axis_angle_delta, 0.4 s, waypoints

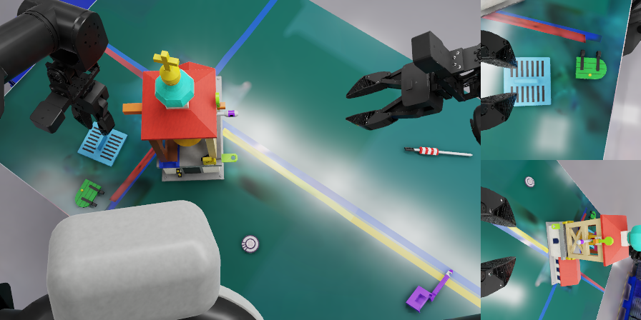R 445 -300 292, 1 71 -70, 100 -2 0, 42. L 449 252 76, -21 7 -98, 36 93 -1, 34. Camera 78 -111 1114, 29 2 -96, 6 -100 0

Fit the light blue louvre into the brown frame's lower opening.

right position: 0.0 0.0 0.0; rotation: -0.59 -0.26 -0.77 0.1; gripper: 4.2
left position: -1.2 0.5 -5.4; rotation: 0.51 0.38 0.77 2.6; gripper: 3.2
